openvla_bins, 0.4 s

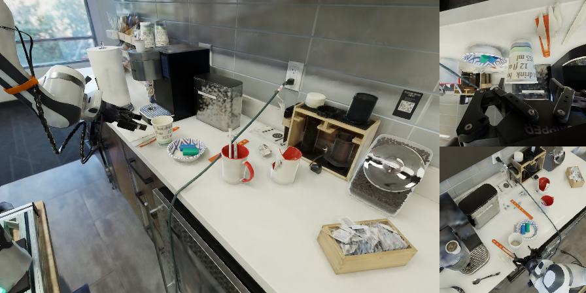R -298 -91 869, 76 20 62, -46 -49 74, 88. Camera 515, 1 -84 -54

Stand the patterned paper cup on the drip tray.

147 144 150 128 128 128 255
